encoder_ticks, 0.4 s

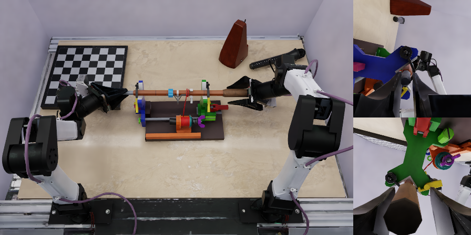R joints -7 106 75 -52 -48 79, 364 -198 133, 17 73 -66, -97 0 -25, 50. L joints 3 97 32 50 48 -87, 374 177 142, 69 -70 -16, 22 -2 98, 14. Camera -165 -13 957, 48 1 -88, 0 -100 -1
1968,3256,2902,1457,1498,2951,50,2086,3146,2413,2620,2597,1053,14

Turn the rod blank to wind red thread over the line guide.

1951,3137,2693,1857,1470,2960,50,2089,3088,2551,2148,2590,1064,0
